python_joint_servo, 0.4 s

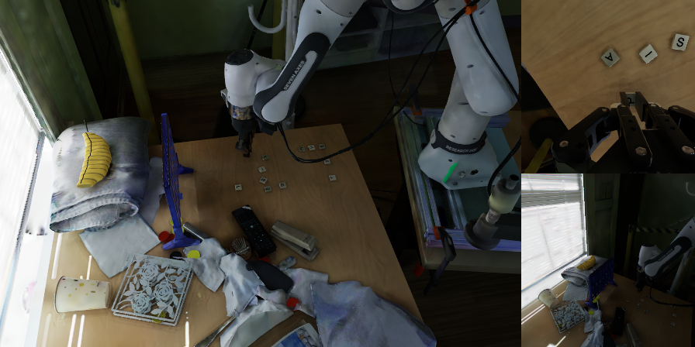R joints -7 33 3 -119 -5 150 13, 575 -40 40, -3 0 -100, 22 98 -1, 17. Camera 483 876 1020, 4 -65 -76, -100 -6 0
arm.servo_j([-0.131, 0.567, 0.059, -2.071, -0.083, 2.616, 0.220])
arm.gripper.move(0.017)

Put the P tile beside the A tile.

arm.servo_j([-0.394, 0.454, 0.249, -2.293, -0.285, 2.739, -0.677])
arm.gripper.move(0.000)
